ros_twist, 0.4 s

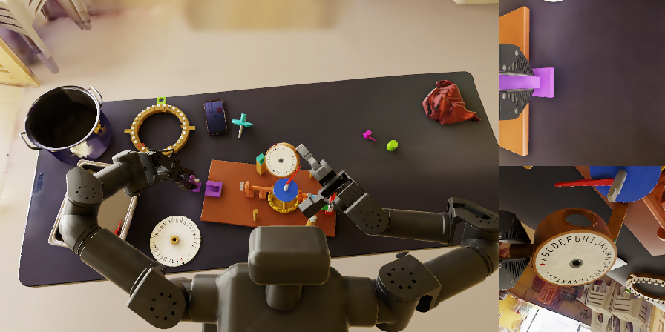R 480 -98 232, 80 37 -47, 22 55 81, 18. L 431 286 48, -7 -50 -87, 99 -13 0, 16. Camera -47 52 1351, 39 2 -92, 1 -100 -2

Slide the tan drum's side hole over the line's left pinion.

right_twist: {linear: {x: -0.028, y: 0.264, z: 0.023}, angular: {x: -0.50, y: -0.62, z: 0.76}}
right_gripper: {position: 0.000}
left_twist: {linear: {x: 0.000, y: 0.000, z: 0.000}, angular: {x: 0.00, y: 0.00, z: 0.00}}
left_gripper: {position: 0.000}
